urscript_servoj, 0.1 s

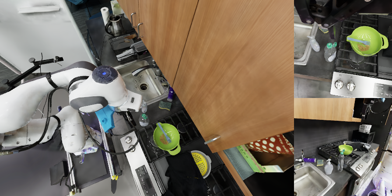R joints -1 -50 -8 -139 -10 93 -17, 296 -87 679, 6 -6 -100, 18 -98 7, 89. Camera 293 -342 1357, 17 42 -89, 93 -37 0
servoj([-0.0222, -0.8718, -0.1328, -2.4271, -0.1693, 1.6302, -0.3003])
rq_move(2)

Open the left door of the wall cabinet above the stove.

servoj([-0.0273, -0.8448, -0.2483, -2.4006, -0.1503, 1.7585, -0.3385])
